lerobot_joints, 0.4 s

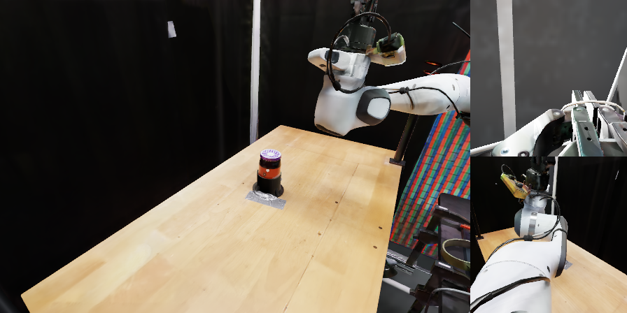R joints -68 94 86 -127 92 75 -58, 508 24 586, 1 -27 96, 1 -96 -27, 8. Camera 350 671 473, 56 -68 -48, -77 -63 0
{"j1.pos": -67.9, "j2.pos": 94.4, "j3.pos": 86.5, "j4.pos": -126.9, "j5.pos": 91.6, "j6.pos": 74.9, "j7.pos": -58.0, "grip.pos": 9}

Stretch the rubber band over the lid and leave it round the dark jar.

{"j1.pos": -65.7, "j2.pos": 89.9, "j3.pos": 85.3, "j4.pos": -125.6, "j5.pos": 95.9, "j6.pos": 68.3, "j7.pos": -58.9, "grip.pos": 9}
